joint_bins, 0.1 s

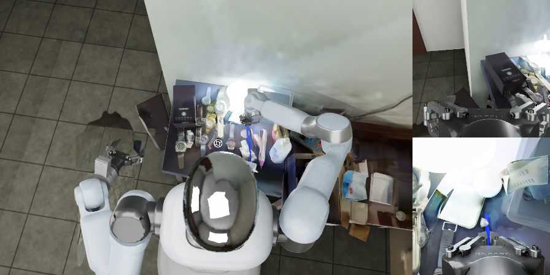R joints 8 63 -78 69 134 -36 43, 496 -141 150, 5 1 -100, 11 -99 -1, 6. L joints 109 -80 -73 -135 -13 35 44, 296 334 400, 77 -21 -61, -26 -97 0, 103. Camera -46 21 1590, 31 2 -95, 7 -100 0

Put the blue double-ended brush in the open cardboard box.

129 128 128 129 129 128 128 0 128 128 128 128 128 128 128 255
